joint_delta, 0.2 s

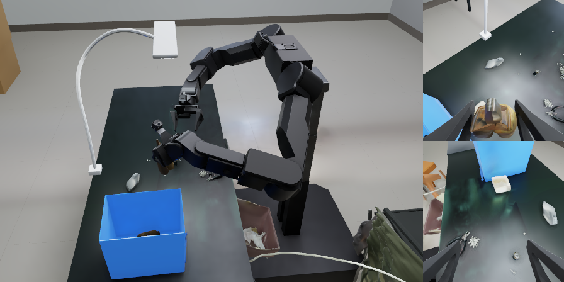R joints -56 36 78 -104 -67 10 30, 393 20 188, 17 84 -52, 96 -25 -9, 83. L joints 38 -57 -28 90 79 -27 -59, 489 297 267, 49 -60 -64, -71 -70 11, 50. Camera 432 1384 1056, -9 -82 -56, -99 11 0

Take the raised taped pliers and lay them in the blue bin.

R506486504473498459530501 L508488521492487532468458
